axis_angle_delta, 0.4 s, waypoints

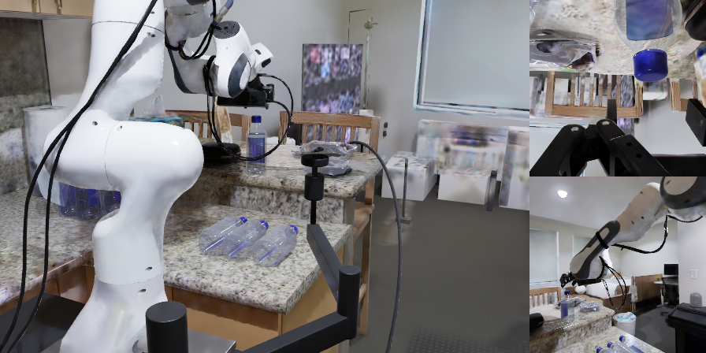R 753 98 329, 78 11 -62, -13 99 0, 62. Camera -606 -493 500, 89 37 -26, 38 -92 0

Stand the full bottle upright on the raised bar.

position: -4.5 -0.5 1.6; rotation: -0.10 1.00 -0.01 2.0; gripper: 6.1
